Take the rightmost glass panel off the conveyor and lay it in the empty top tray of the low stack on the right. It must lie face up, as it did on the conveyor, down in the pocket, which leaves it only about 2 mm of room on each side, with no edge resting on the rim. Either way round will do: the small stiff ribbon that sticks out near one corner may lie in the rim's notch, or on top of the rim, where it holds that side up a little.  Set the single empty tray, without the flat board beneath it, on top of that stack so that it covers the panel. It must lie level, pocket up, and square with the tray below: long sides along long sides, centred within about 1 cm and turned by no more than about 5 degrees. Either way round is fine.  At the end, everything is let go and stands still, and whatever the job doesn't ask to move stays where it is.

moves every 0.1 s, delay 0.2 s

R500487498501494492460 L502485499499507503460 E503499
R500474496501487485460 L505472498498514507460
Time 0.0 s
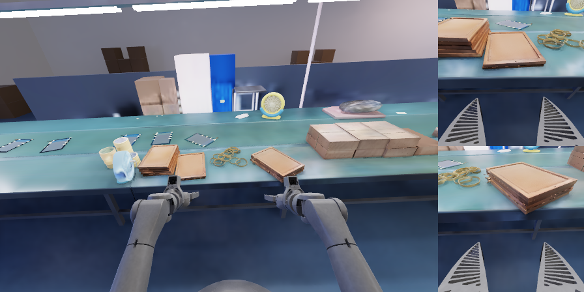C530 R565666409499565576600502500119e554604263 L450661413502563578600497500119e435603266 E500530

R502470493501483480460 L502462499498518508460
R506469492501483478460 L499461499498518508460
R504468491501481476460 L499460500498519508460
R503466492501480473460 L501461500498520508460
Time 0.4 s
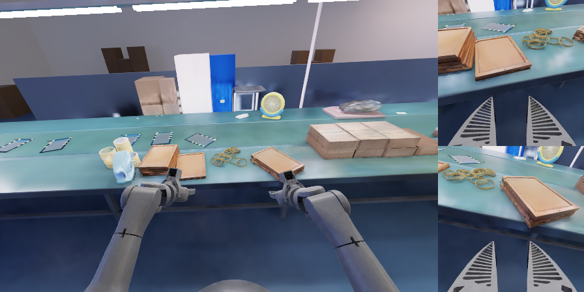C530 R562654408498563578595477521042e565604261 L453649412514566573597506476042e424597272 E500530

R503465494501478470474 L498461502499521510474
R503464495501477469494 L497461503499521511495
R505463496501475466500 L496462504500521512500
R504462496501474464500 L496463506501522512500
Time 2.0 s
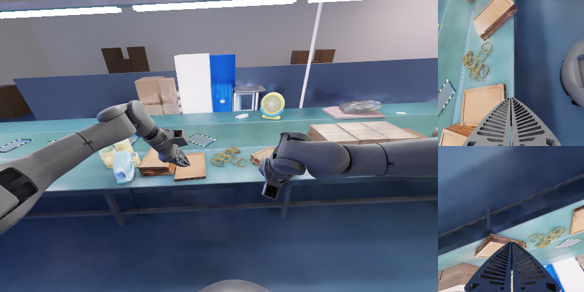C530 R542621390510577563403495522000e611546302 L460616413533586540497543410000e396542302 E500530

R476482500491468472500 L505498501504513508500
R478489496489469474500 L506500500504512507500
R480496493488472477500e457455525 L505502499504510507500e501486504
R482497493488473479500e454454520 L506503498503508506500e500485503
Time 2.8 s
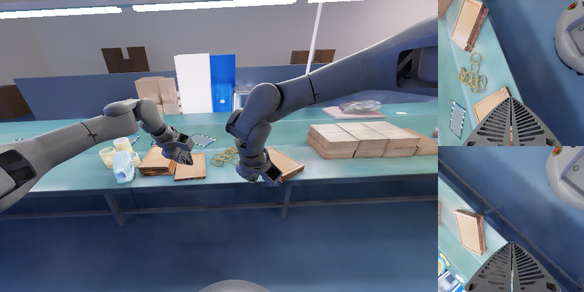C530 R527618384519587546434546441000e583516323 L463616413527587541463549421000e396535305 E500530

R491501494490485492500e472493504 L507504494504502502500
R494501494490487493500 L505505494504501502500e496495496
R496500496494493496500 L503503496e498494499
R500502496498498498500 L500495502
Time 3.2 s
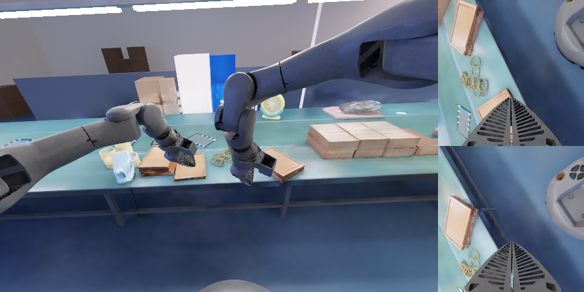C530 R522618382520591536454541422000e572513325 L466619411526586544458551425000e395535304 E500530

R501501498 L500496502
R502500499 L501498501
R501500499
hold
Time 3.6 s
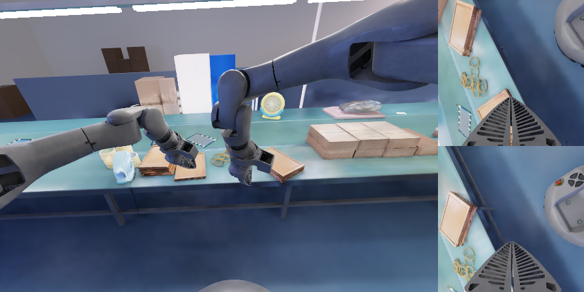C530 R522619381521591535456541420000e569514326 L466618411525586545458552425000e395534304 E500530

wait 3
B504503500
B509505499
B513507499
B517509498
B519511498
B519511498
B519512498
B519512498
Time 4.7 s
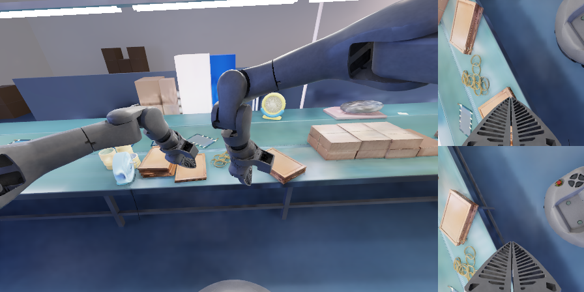C530 R523619379521591535456541420000e570514324 L467618409525585545458552425000e396534302 E500530

B520512497
B520512497
B520511497
B520511497
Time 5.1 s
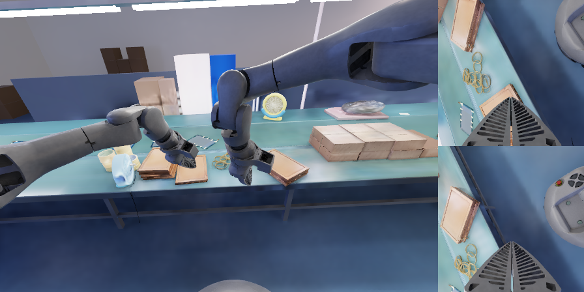C529 R523619384521591535455541420000e570514328 L467618415526585545458552426000e395534308 E500530

B520511497
B520512497
B520512497
B520512498
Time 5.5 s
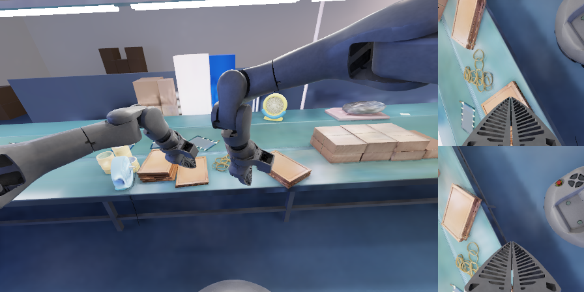C530 R523619380521591535456541420000e570514325 L467618410525585545459552425000e396534302 E500530

B520512498
B519512497
B519512497
B519511497
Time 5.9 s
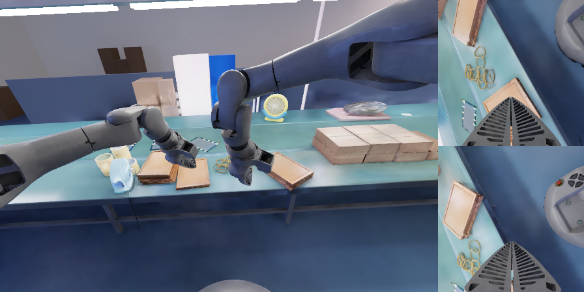C531 R519621378521591535455541420000e565516323 L463620409526585545458552426000e391536302 E500530

B520511497
B520511497
B520512497
B520512497
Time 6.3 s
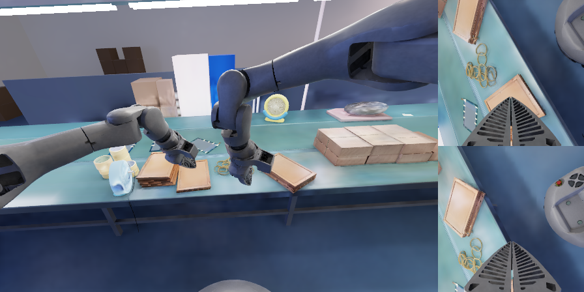C530 R524619380521591535456541420000e571514324 L468618410525585545459552425000e397534302 E500530

B520512497
B520512497
B519512498
B519512498
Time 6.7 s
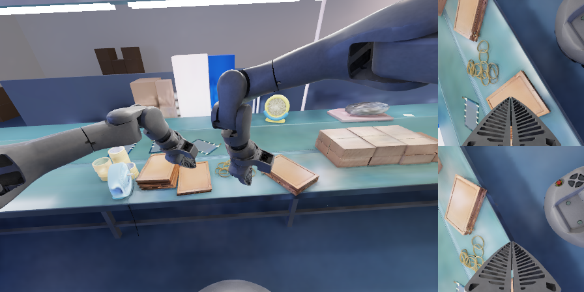C530 R525614377521591535456541420000e572509322 L468613407525585545458552425000e397529300 E500530

B519512497
B520511497
B520511497
B520511497
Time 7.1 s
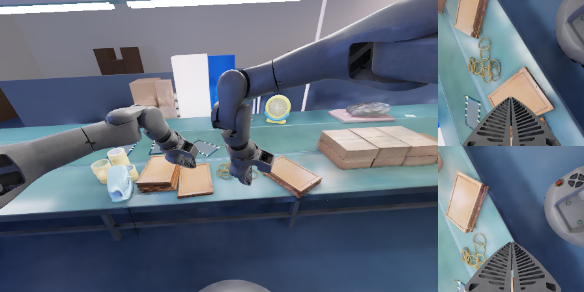C530 R524620382521591535456541420000e571515326 L468619412525585545458552425000e397535304 E500530

B520512497
B520512497
B520512497
B520512498
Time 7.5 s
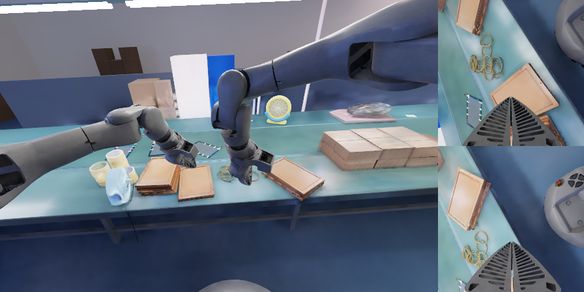C530 R524620383521591534454541421000e570515327 L469619414526585545457552426000e396535308 E500530

B519512498
B519512497
B519512497
B519511497
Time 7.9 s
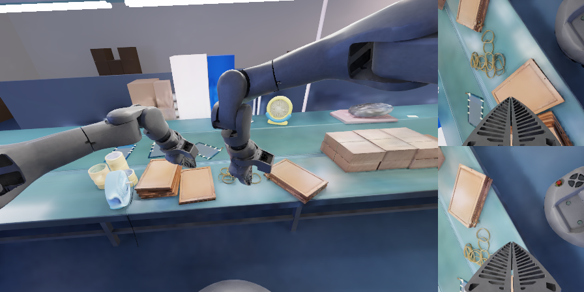C530 R522618381521591535456541420000e569513326 L466617411525585545458552425000e395533304 E500530

B520511497
B520511497
B520512497
B520512497
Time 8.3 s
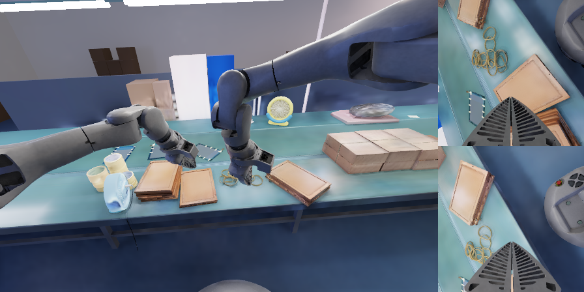C530 R523619376521591535456541420000e571514321 L467618406525585545459552425000e396534298 E500530

B520512497
B520512498
B519512497
B519512497
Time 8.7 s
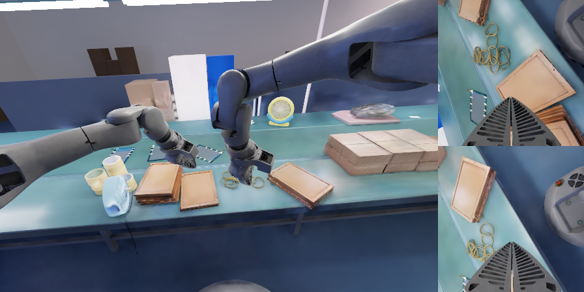C530 R523618379521591535456541420000e570513324 L467617410526585545458552426000e395533303 E500530

B519512497
B520512497
B520512497
B520511497
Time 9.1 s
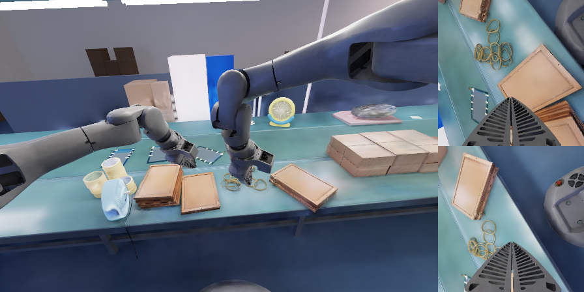C530 R523620378521591535456541420000e571515323 L467619408525585545458552425000e396535301 E500530

B520511497
B520511498
B519512498
B519512497
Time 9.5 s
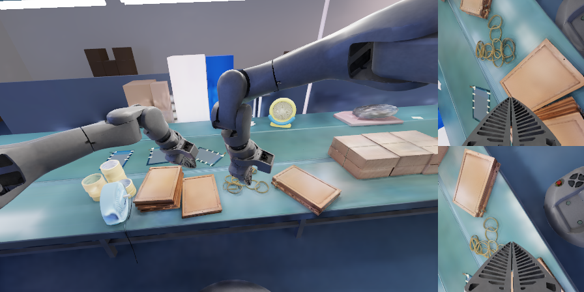C530 R523622376521591535456541420000e570517320 L467621406525585545458552425000e396537298 E500530

B519512497
B519512497
B520512497
B520512498
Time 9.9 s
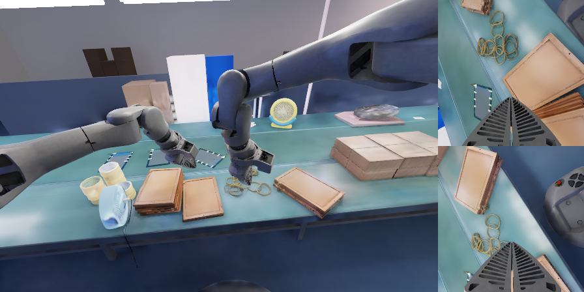C530 R524620378521591535456541420000e571515323 L468619408526585545458552425000e396535301 E500530

B520512498
B520512497
B520512497
B519512497
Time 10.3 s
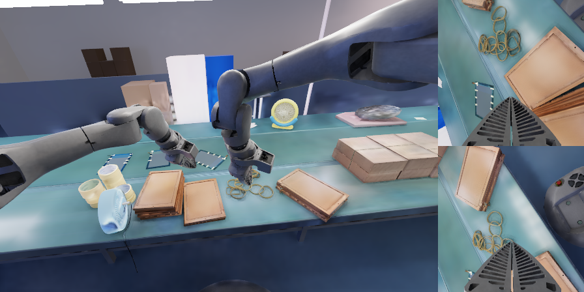C530 R523618380521591535456541420000e570513325 L467617411526585545458552425000e396533303 E500530

B519511497
B519511497
B520511497
B520512497
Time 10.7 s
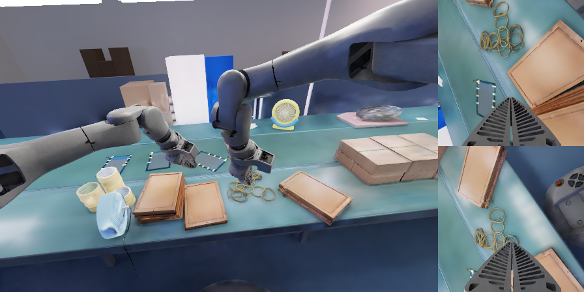C530 R522618379521591535456541420000e569513324 L466618409525585545458552425000e395533302 E500530

B520512498
B520512498
B520512498
B519512497
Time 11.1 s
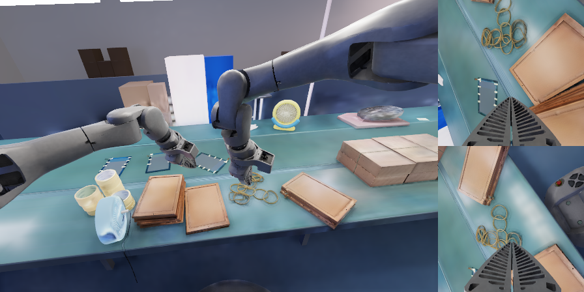C531 R527621379521591535456541420000e574516323 L471620409526585545458552425000e399536302 E500530

B519512497
B519512497
B519512497
B520512497
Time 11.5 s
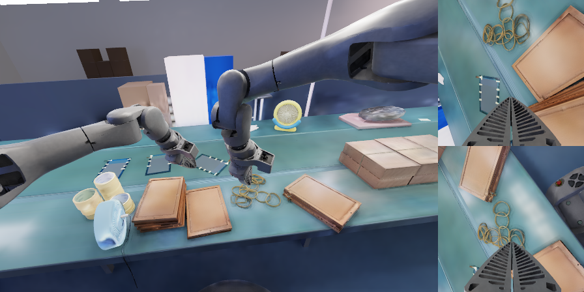C530 R526618379521591535456541420000e573513323 L470617409526585545458552426000e398533302 E500530

B520512497
B520512497
B520512497
B519511497
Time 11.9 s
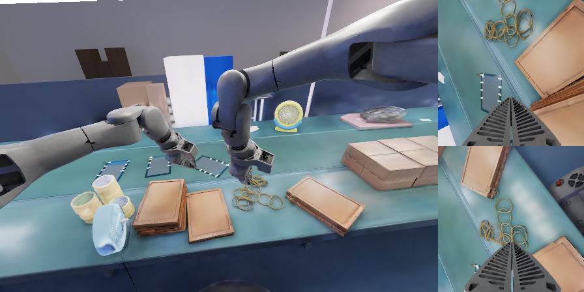C530 R523617381521591535455541420000e570512326 L467616412526585545458552426000e396532305 E500530

B519511497
B519511498
B519512498
B520512497
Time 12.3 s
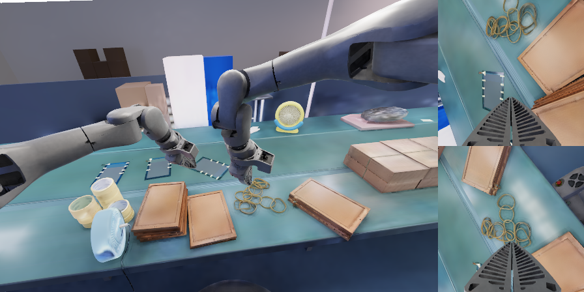C530 R522619379521591535456541420000e569514323 L466618409525585545458552425000e394534302 E500530

B520512497
B520512497
B520512497
B519512497
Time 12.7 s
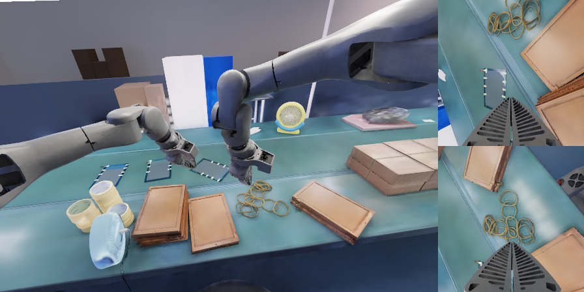C530 R524620380521591535456541420000e571515325 L468619410525585545458552425000e397535302 E500530

B519512497
B519512497
B519512498
B520512498
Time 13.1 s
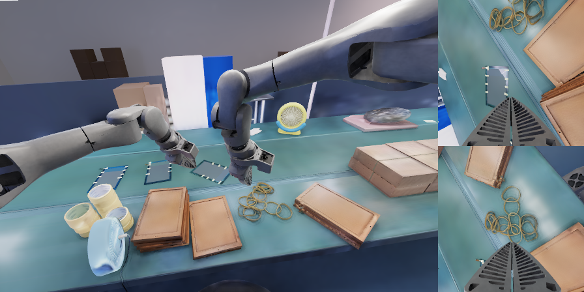C530 R524620380521591535456541420000e571515324 L468619410526585545458552426000e396535303 E500530

B520512497
B520512497
B520512497
B519512497
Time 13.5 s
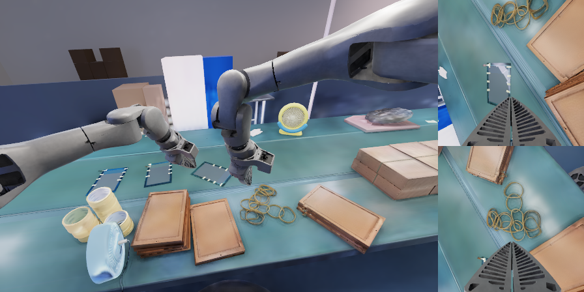C530 R521616381521591535456541420000e568511326 L465615411525585545459552425000e394531303 E500530

B519512497
B519512497
B519511497
B520511497
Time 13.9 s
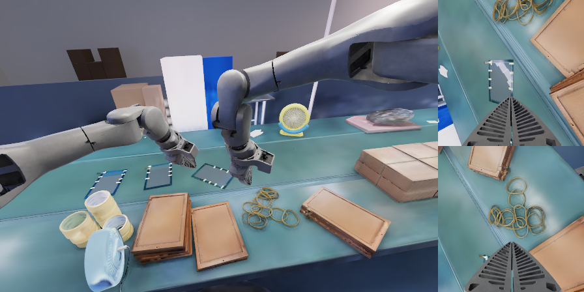C530 R522619380521591535456541420000e569514325 L466618410525585545459552425000e395534303 E500530

B520511498
B520512498
B520512497
B519512497
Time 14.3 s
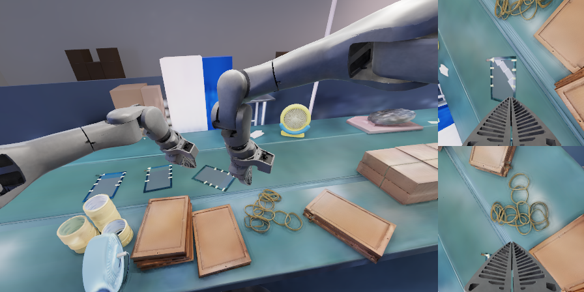C530 R519614382521591535457541420000e567509327 L463613412525585545459552425000e393529304 E500530

B519512497
B519512497
B519512497
B520512497
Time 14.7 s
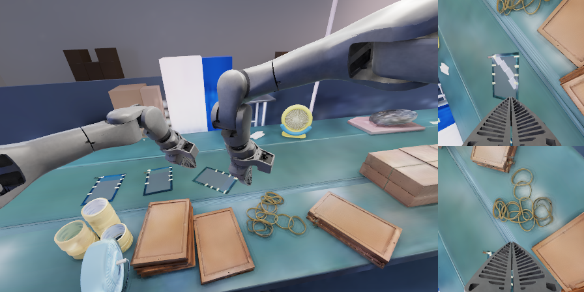C530 R523617381521591535456541420000e571513326 L467617411525585545459552425000e396533304 E500530

B520512498
B520512498
B520512497
B519512497
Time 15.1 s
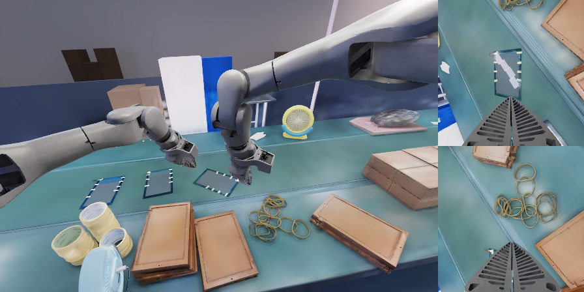C530 R524624379521591535456541420000e571519324 L467623409525585545459552425000e397539301 E500530

B519512497
B519512497
B519512497
B519512497
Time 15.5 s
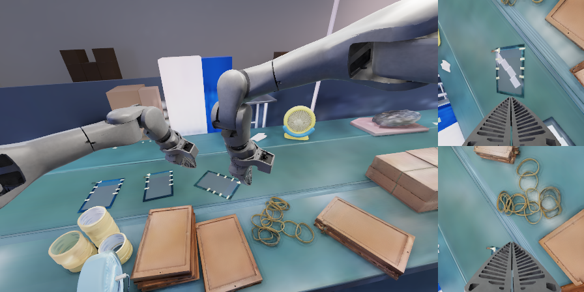C530 R519616381521591535456541420000e566511325 L463615411526585545458552425000e391531303 E500530

B520512498
B520512498
B515509498
B511507498
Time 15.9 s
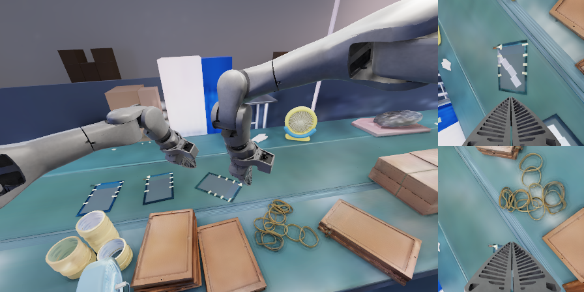C530 R523618381521591535456541420000e571513326 L467617411525585545459552425000e397533303 E500530

B506505499
hold
hold
hold
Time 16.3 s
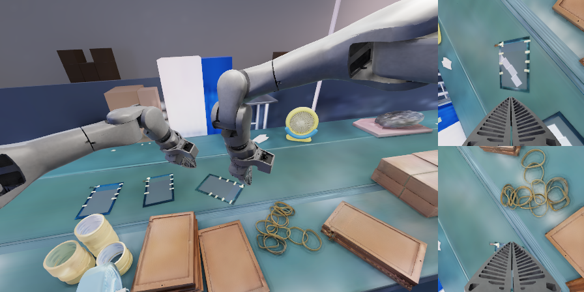C530 R521620380521591535456541420000e568516325 L465619410525585545459552425000e395536303 E500530

hold
R498506512 L500506511
R495511524 L500512521
R491520532500500499500e471516502 L501520532501500501500
R489526537501500498500e461517500 L502525538502500501500
R484531542502499498500 L503533538502500500500
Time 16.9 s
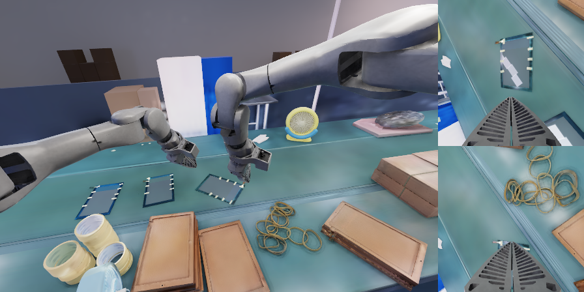C530 R521625389522591535457541420000e562521326 L464624418525585546459552425000e400537307 E500530

R481538542 L503539536502500500500
R483546531501499500500 L503544527502501500500
R483548523502499500500 L504546519
R486545511 L503541509501500500500
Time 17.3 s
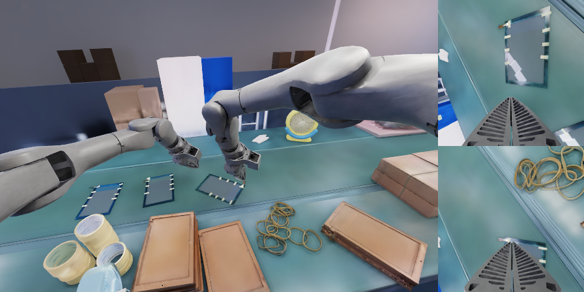C530 R518638407525589538459545421000e546534323 L465638433525584549460555427000e411542315 E500530

R487539503501499500500 L503535503
R491523500 L501522500
R490511497 L500509499
R495502501
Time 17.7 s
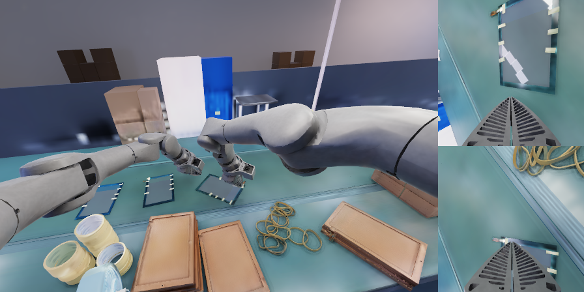C530 R516652410526588539459547422000e536548318 L465651436525583550460556427000e419546318 E500530

R497500503
R497500503
R498500501
hold
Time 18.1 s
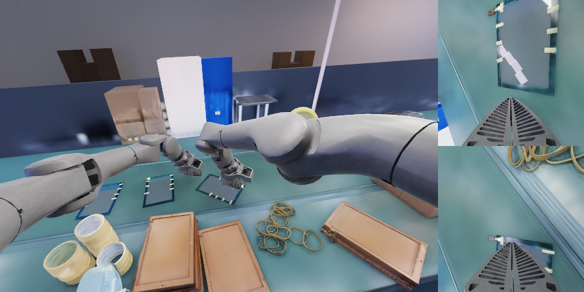C530 R515653410526588539459547421000e534551317 L466651436525583550460556427000e420547318 E500530

hold
R499499502
hold
Re503497502
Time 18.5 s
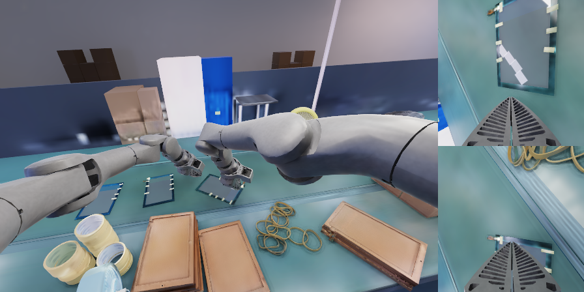C530 R515653410525588539459547421000e534551317 L466652436525583550460556427000e420547318 E500530

Re503497503
R495495503
R499498500
R503499500
